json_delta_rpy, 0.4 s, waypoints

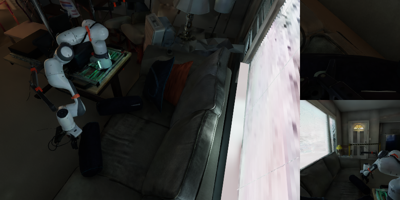R 173 -687 247, 5 -16 -99, -64 75 -15, 88. Camera 914 -950 1449, -27 58 -77, 91 42 0

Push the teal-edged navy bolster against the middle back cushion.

{"arm": {"position": {"x": 49.6, "y": 32.3, "z": -21.7}, "rotation": {"roll": 3.0, "pitch": 0.6, "yaw": 2.3}}}
